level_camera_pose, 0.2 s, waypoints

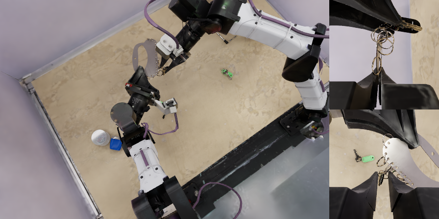R -1 606 291, -64 55 -54, -72 -17 68, 18. L -71 600 280, 38 6 92, 8 99 -10, 2. Camera 809, 0 97 24, 100 0 0
R500652323436555446428483568018 L482650320538506592508599490002

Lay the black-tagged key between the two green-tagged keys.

R500651323436554445428483567007 L483650318539514591506598483000
